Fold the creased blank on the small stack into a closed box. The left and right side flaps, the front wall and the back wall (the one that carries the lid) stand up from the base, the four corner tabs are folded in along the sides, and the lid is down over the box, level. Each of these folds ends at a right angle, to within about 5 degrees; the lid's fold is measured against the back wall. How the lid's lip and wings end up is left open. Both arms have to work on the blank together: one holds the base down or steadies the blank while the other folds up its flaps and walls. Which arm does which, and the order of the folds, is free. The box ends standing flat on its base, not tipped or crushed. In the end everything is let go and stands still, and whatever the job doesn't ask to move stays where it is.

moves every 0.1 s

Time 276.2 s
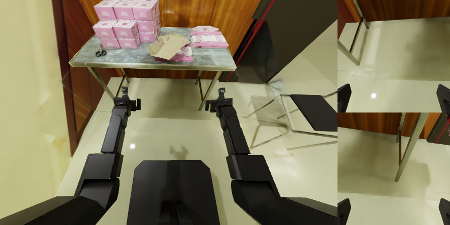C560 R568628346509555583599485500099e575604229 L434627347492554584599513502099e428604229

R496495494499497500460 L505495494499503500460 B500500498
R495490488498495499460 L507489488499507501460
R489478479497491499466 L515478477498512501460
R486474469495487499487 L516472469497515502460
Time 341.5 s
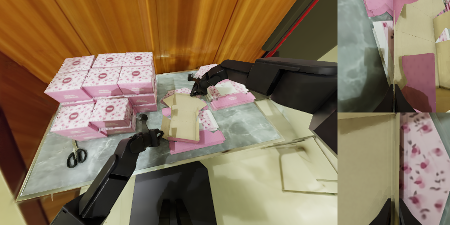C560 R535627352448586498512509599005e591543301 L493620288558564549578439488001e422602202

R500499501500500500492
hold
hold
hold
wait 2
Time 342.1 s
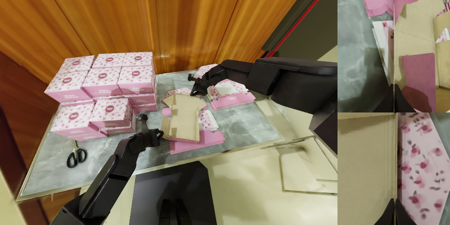C560 R535627352448585498512509599002e592543301 L493620288558564550578439488001e422602202

R501490499504500499498
R501481497508500498498
R500463488514499499498
R499453482518499499498
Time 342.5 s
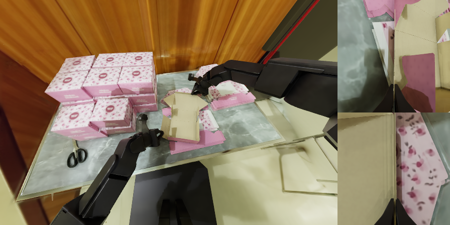C560 R535622353453587512517495598002e599541298 L491620291559564549578439486001e419602206

R495445473520497500498
R491444467520495500499
R488448460520495499499
R487451454520496499499e533498469
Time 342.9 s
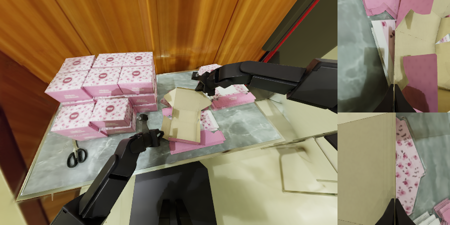C560 R535603344457582538517466593001e616537287 L491620291559564549578439486001e419602206

R486462452516495500499e526504472
R488474452513496501499
R488480455511496500499
R488484452510496499499
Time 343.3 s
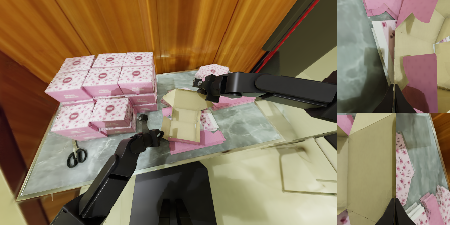C560 R533593331459573554515447583001e623539278 L491620291559564549578439486001e419602206

R488485453512496499500
R489488450511496500500
R492495463504496500499
R492500462504496500499
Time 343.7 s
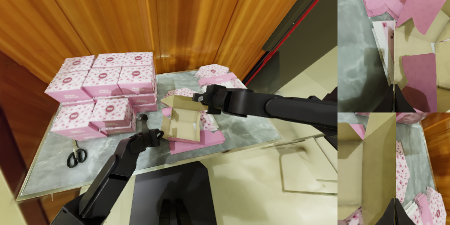C560 R530589320459564565513434574001e625543274 L491620291559564549578439487001e419602206

R493498462510498499500
R491504447508497499499
R493503461503497499500e500519488
R493506464503497499500e499522487
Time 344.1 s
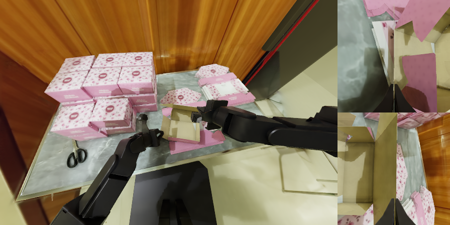C560 R528590308460558571511426566001e625550271 L491620291559564549578439486001e419602206

R494504466510499499499
R492511455508499500499
R493510465
R494513468502498500500
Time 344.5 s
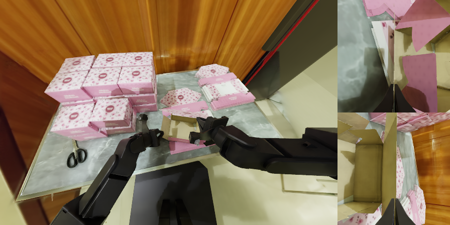C560 R527591297462545581510415552001e623562264 L491620291559564549578439486001e419602206

R494512470510499498500
R493526459506499498500
R494531464507499498500
R496532471508500497500
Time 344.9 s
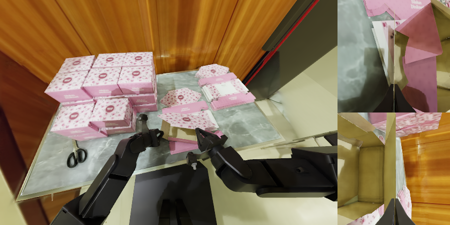C560 R525597286462531587508407536001e620572257 L491620291559564549578439487001e419602206

R497532475507501497500
R498522483503500497500
R499520488503500498500
R499515491505500499500
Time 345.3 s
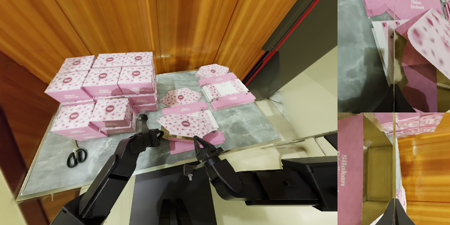C560 R524604281463523590507404527001e618578252 L491620291559564549578439486001e419602206

R499521489503500497500
R499516491503500498500
R500511493
R500511494501500498500e498505491
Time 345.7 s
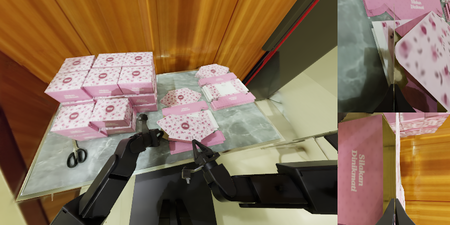C560 R524609279463519591506403522001e616581250 L491620291559564549578439487001e419602206

R500509496502500499500e498505492
R501511497502501499500
R501509500504501499500
R501509500503501499500
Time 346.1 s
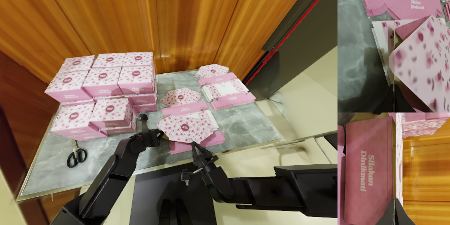C560 R523612278463515592505402519001e615583248 L491620291559564549578439487001e419602206

R501507500
R502503500
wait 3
R501499502
R501500504
R501499503
R501499503
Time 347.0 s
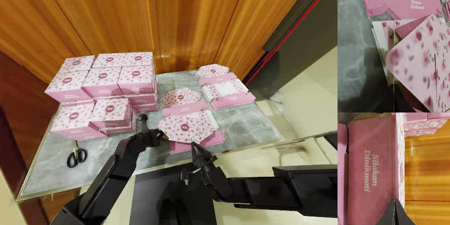C560 R523613278464515592505402518001e614583247 L491620291559564549578439487001e419602206

R500499502
R501499502
R500499502
R500499502
R500499502
R501499502
hold
R501499502
R501499504
R501499503
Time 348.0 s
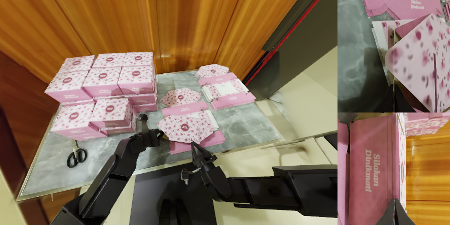C560 R523613278464516592505402519001e614583247 L491620291559564549578439487001e419602206

R501498503
R501498503
R501498503
R501498503
R501498502
R501498502
hold
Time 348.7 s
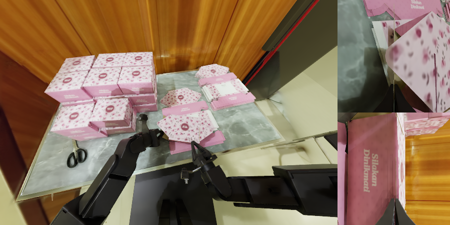C560 R523613279464515592505402518001e614583248 L491620291559564549578439487001e419602206

hold
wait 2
L500500500500500500520
L500500500500500500520
L500500500500500500516
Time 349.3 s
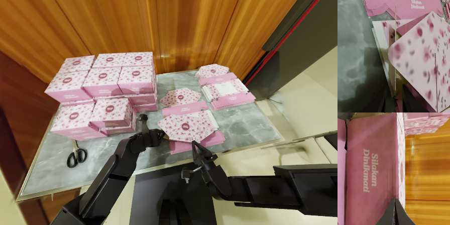C560 R524613279464515592505402518001e615583248 L491621291559564549578439487018e419602206

R497499500
R497499500
R497499500
hold
L499499491503500502500
L498499482506500504500
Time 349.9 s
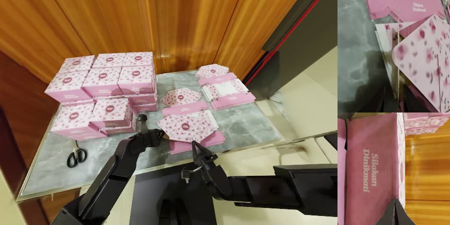C560 R524613279464515592505402518001e615583248 L489622291556564552580441486020e418601204

L496500470509501506500
L497496469513502508500
L493496480513502509500
L492497492512502509500
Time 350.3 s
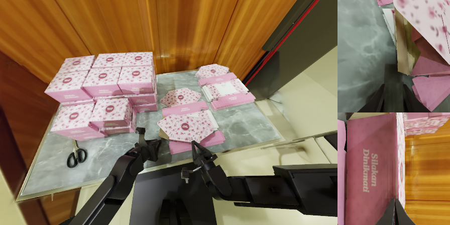C560 R524613279464515592505402518001e615583248 L485623282547562563587456477020e414596194

L491498504513501511500
L495501508513501511500
L501504509511501509500
L503507512510501510500
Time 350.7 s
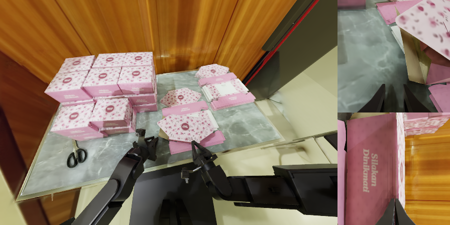C560 R524613279464515592505402518001e615583248 L482623286538556574593477470020e413596194

L507503510508500508500
L512499509507500504500
L518494504506500502500
L519494501505500503500
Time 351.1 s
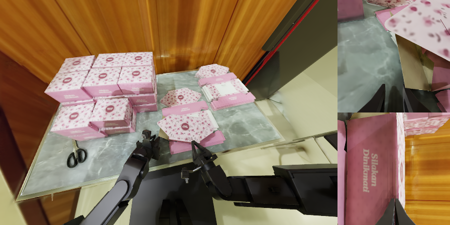C560 R524613279464515592505402518001e615583248 L484624288533552579594488468020e415597195

L520493501505500502500
L514495501
L511496501
L510495501
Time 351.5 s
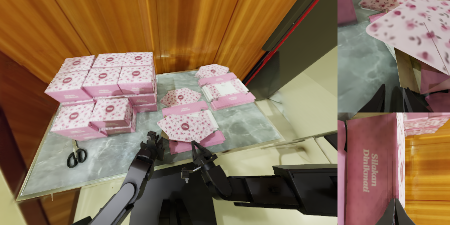C560 R524613279464515592505402518001e615583248 L488623288532550581594492468020e420599194

L513494501
L513494501
L512494501501500499500
L512494502
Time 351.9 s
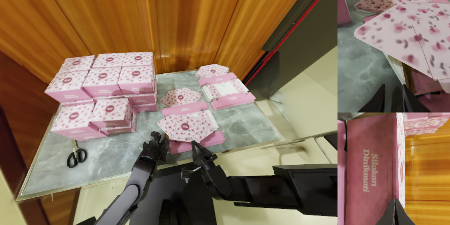C560 R524613279464515592505402518001e615583248 L491622287531550581594492468020e422600194

L509495502
L506496503
L504496503
L504496503
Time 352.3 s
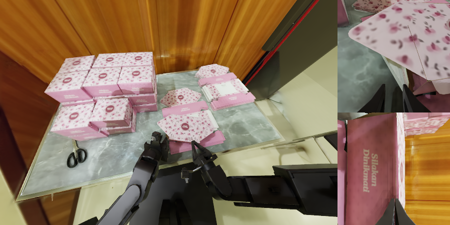C560 R524613279464515592505402518001e615583248 L492622287532550581594492468020e423601194

L504496503
L504496503
L504496503
L503497502
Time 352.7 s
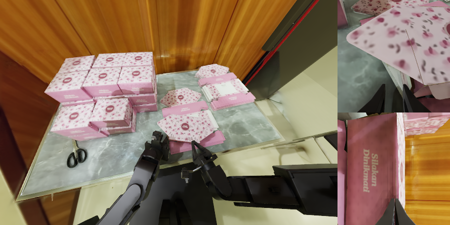C560 R524613279464515592505402518001e615583248 L493621287532549581594491468020e424601195

L501498501
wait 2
L501499500
L502499500
hold
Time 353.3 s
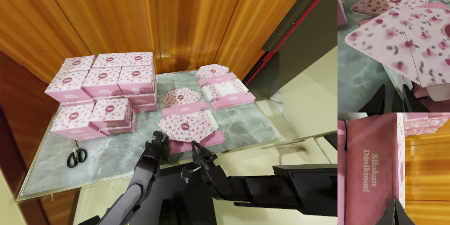C560 R524613279464515592505402518001e615583248 L494621288532549581594491468020e424601195

hold
hold
hold
L501500500
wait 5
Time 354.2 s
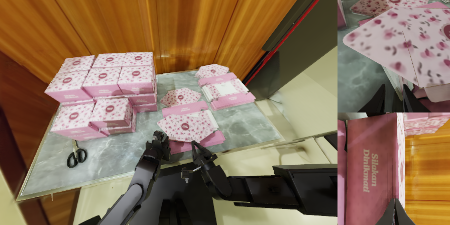C560 R524613279464515592505402518001e615583248 L494621288532549581594491468020e425601195

R500499499500500500526 L500500500501500500490
R500499499500500500526 L501500500501500500490
R500499499500500500519 L500500499500500501493
R500499499
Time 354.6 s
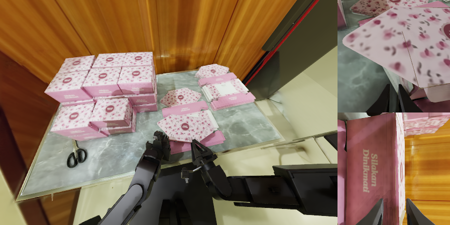C560 R524613279464515592505402518025e615583248 L494621288532549581594492468010e425601195

R500499499
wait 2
R502500494 L493500501500497501500
R505501488 L486501503500494503500
R510502478 L482499501500498501500
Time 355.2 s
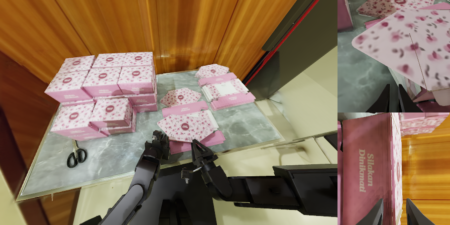C560 R524612279464513593506401516025e615583248 L492621288528549583595494471010e425601195

R514506468 L480498497500503498500
R518503473497499498500 L474492491500504500500
R516498484497499498500 L474486488
R514493492 L483482488
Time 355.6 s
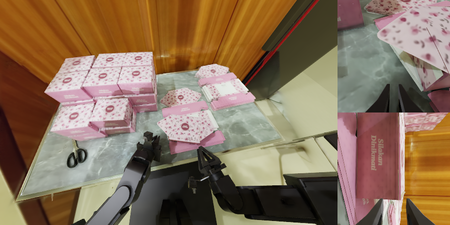C560 R530613272465514593503401517025e619580243 L485620286531549581595492468010e416597193

R509490491e511490490 L487485489
R507493491e509492490 L487488492
R507494493 L489491493
R506493498 L490491494
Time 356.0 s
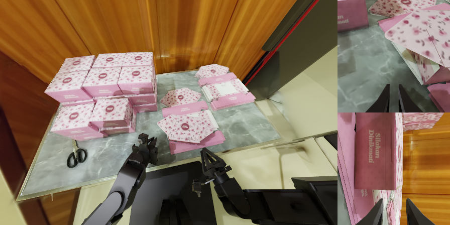C560 R533611270465516592503402518025e622578241 L482617284532549581594492468010e413594191

R505493498 L491492494
R505494498 L491492494
R505494498 L490492494
R505493498 L491491494
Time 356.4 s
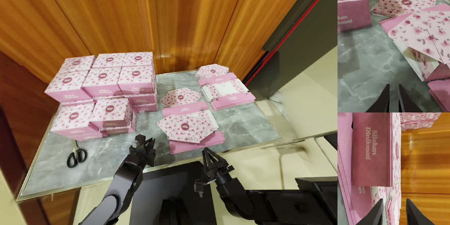C560 R534610270465516592503402518025e623576241 L480615282532549581594492468010e411593189

R504494498 L493493496
R502496498 L495495498
R501497498 L495496498
R501497498 L495497498
R501497498 L495496498
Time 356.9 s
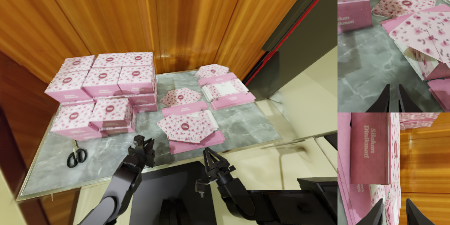C560 R535609270465516592504402518025e624576241 L479615282532549581594492468010e410592189

R501497498 L495496498
R501497498 L497497499
R501498498
hold
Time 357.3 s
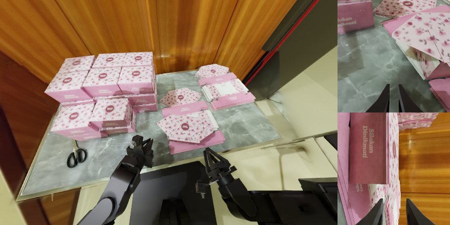C560 R535609269465515592504402518025e624575240 L478614281532549581594492468010e409591189

hold
hold
hold
hold
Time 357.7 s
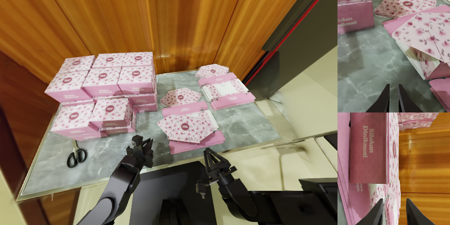C560 R535609269465516592504402518025e624575240 L478614281532549581594492468010e409591188

hold
hold
hold
hold
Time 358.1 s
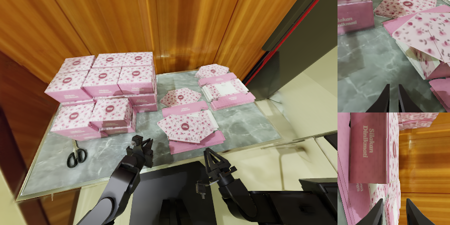C560 R535609269465516592504402518025e624575240 L478614281532549581594492468010e409591188

hold
hold
hold
hold
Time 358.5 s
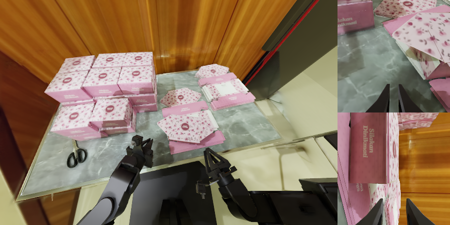C560 R535609269465516592504402518025e624575240 L478614281532549581594492468010e409591188

done
